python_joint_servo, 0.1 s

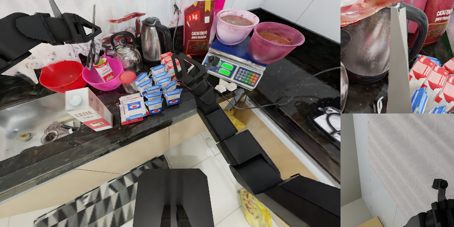R joints -19 6 27 -82 -95 51 19, 534 -2 290, 27 62 74, 80 28 -53, 60. L joints 60 -63 -60 95 95 0 -25, 663 275 306, 76 -56 -34, -47 -83 31, 16. Torso joints 13. Base. Camera 218 25 503, 50 0 -87, -1 -100 0
right.servo_j([-0.334, 0.109, 0.470, -1.435, -1.664, 0.886, 0.339])
right.gripper.move(0.060)
left.servo_j([1.045, -1.096, -1.050, 1.664, 1.657, -0.002, -0.429])
left.gripper.move(0.016)
torso.move(0.013)
base.move(0.000, 0.000, 0.000)

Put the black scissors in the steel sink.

right.servo_j([-0.322, 0.110, 0.470, -1.437, -1.666, 0.886, 0.340])
left.servo_j([1.045, -1.131, -1.072, 1.624, 1.594, 0.110, -0.463])
left.gripper.move(0.000)
base.move(0.000, 0.000, -0.001)
